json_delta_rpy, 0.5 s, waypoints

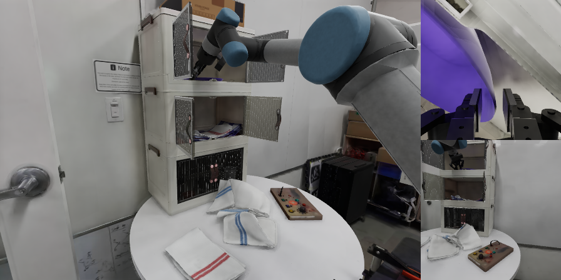R 944 34 593, 76 6 -65, -47 73 -48, 20. Camera 130 501 538, 80 -55 -23, -57 -82 1

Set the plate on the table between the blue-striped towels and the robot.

{"arm": {"position": {"x": 1.2, "y": 2.3, "z": 0.4}}}
